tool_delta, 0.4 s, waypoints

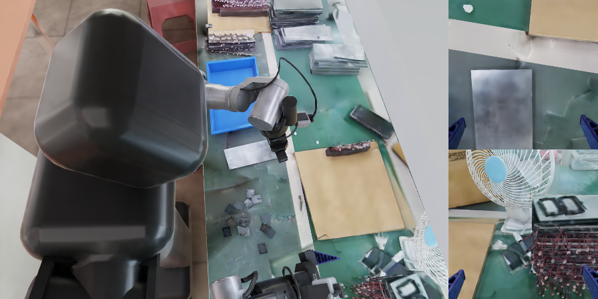R 276 720 6, 94 28 21, 22 0 -97, 103. L 173 858 424, 27 96 7, 26 0 -96, 103. Camera 948, 0 90 43, 100 0 0

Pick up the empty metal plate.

L443472543500470502500
